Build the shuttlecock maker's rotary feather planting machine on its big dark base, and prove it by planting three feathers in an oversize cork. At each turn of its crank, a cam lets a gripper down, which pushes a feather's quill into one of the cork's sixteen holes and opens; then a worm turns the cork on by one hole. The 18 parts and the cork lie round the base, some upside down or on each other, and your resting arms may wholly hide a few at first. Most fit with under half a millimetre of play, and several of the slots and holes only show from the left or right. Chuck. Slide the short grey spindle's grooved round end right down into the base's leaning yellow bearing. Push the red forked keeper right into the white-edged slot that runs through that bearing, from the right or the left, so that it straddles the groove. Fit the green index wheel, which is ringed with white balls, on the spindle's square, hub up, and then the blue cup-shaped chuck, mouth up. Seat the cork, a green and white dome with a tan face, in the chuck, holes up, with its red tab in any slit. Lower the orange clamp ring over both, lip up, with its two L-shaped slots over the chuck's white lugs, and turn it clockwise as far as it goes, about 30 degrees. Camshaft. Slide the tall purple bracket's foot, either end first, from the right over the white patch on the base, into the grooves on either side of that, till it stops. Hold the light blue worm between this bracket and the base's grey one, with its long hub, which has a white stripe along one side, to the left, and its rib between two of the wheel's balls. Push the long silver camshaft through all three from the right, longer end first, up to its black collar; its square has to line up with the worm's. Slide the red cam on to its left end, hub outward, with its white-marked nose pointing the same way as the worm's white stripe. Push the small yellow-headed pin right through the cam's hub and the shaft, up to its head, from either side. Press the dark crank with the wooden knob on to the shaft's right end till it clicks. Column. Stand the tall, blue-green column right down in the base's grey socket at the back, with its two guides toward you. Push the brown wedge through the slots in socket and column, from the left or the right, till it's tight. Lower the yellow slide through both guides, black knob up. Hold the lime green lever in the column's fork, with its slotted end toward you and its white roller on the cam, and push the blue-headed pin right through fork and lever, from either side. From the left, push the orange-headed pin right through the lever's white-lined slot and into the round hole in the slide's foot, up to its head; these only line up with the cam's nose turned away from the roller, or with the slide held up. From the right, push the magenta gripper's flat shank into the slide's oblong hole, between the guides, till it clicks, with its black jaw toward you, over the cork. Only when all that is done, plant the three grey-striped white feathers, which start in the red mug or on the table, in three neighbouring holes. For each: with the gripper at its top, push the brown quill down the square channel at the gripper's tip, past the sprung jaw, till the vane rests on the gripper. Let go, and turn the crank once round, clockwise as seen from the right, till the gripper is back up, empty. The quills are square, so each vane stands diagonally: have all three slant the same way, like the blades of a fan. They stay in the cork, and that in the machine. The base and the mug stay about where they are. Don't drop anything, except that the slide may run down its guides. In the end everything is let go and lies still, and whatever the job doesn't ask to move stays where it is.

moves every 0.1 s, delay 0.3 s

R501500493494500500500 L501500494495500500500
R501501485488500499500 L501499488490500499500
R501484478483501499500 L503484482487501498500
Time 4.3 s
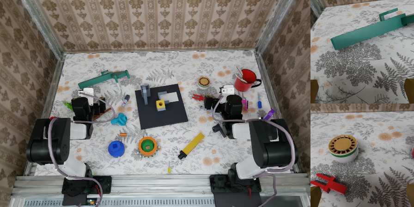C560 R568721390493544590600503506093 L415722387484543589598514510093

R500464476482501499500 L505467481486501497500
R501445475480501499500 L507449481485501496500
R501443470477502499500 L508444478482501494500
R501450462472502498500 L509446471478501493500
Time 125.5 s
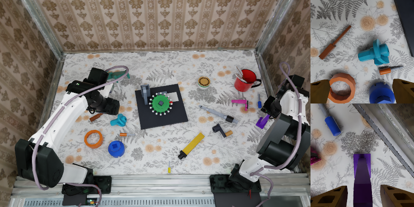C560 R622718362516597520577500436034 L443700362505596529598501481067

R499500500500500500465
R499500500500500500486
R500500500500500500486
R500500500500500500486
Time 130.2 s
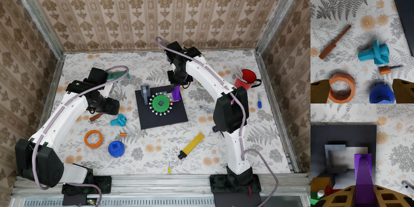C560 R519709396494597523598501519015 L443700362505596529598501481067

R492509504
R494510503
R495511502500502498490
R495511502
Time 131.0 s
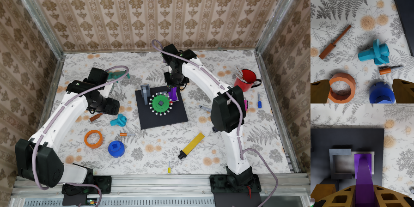C560 R515713397494597524598502520015 L443700362505596529598501481067

R499502501
R499502501
R499502501
hold
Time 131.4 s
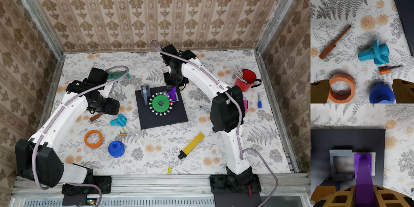C560 R515713398494597524598502519015 L443700362505596529598501481067

hold
hold
hold
hold
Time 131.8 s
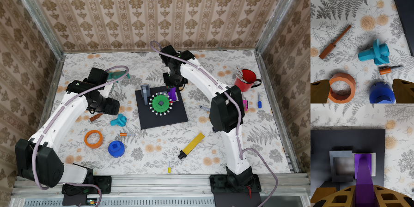C560 R515714398495597525598500518015 L443700362505596529598501481067

hold
R499502500
R499505500501499501490
R499505500
R499503499
hold
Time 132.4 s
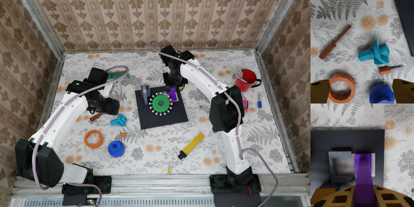C560 R515714398495597525598500518015 L443700362505596529598501481067

R498501498500499501490
R498502498499500500490
R497501498
R497501498
R496501498
R495501498
R494501498500499501490
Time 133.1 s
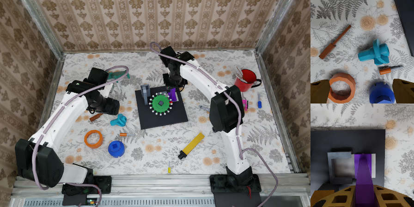C560 R515715398496597525598500518015 L443700362505596529598501481067

R493501499
R494501499
R494501499
R494501499
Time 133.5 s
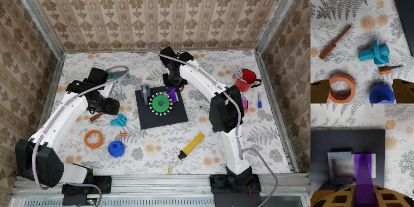C560 R514715398496597526598499518015 L443700362505596529598501481067

R494501499
R494501499
R494501499
R494501499
R494501499
R495500499
R497499499500498503490
R498499499
R498500499499499502490
hold
R498500500
R497500499
R496500499
R495500499
R494500499
R494500499
R495500499
R495500499
R495500499
R495500499
R495500499
R495500499
R495500499
R497500500
R498500500
hold
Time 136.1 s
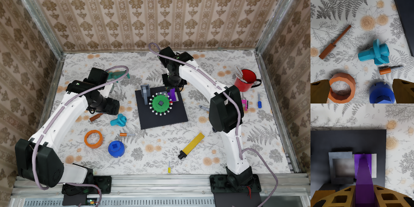C560 R514715398496597526598499518015 L443700362505596529598501481067

hold
hold
hold
hold
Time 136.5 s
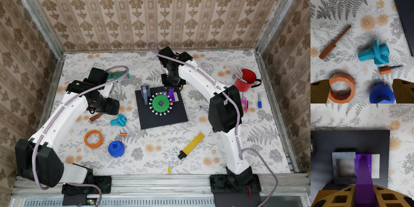C560 R513715398495597525598501519015 L443700362505596529598501481067

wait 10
R499500499500501500508
R497500498
R494500498
R491499498499499501500
R490499498
R488499498500499503500
R487499498500499504500
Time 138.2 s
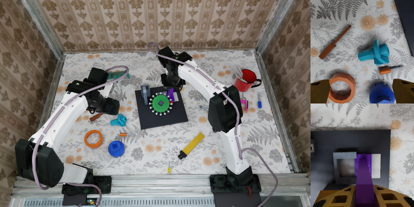C560 R512715397495597525598501518015 L443700362505596529598501481067

R484498497501498505500
R481498497501498505500
R478498497501498506500
R477497497500497507500
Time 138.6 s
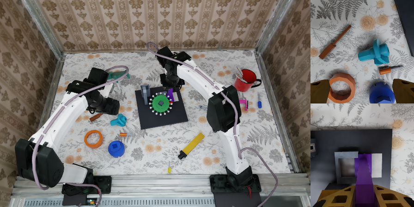C560 R511715397495597524598501518015 L443700362505596529598501481067

R477497498501497506500
R481497499501498505500
R481497499501499505500
R479497498501499505500
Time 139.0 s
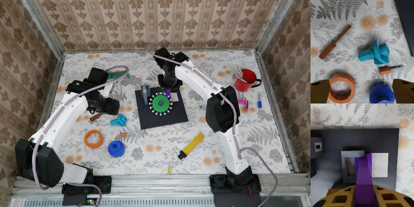C560 R508715396493597524598502519015 L443700362505596529598501481067

R481497499501498505500
R480497499501498505500
R480497498501498505500
R481497499501499505500
